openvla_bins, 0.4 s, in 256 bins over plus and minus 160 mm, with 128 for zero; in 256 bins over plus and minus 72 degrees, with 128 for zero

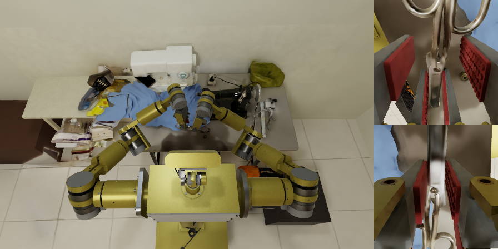R 43 22 1352, -15 43 89, -22 87 -45, 16. L -4 6 1347, 15 47 87, 22 -87 44, 40. Camera 1335, -1 -46 -89

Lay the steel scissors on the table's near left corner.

128 128 128 128 128 128 0 130 131 132 127 128 128 0
